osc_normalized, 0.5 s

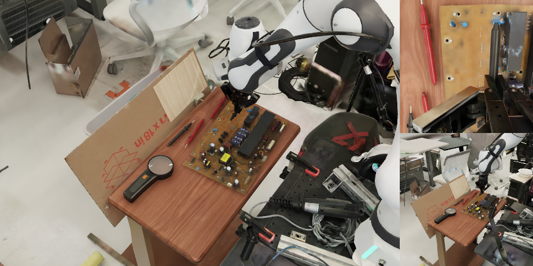R 582 -108 76, -1 0 -100, -97 -23 1, 9. Camera -7 684 1165, 43 -45 -78, -72 -70 0

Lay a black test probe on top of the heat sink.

[-0.332, -0.042, -0.026, 0.000, 0.000, 0.000, 1.00]
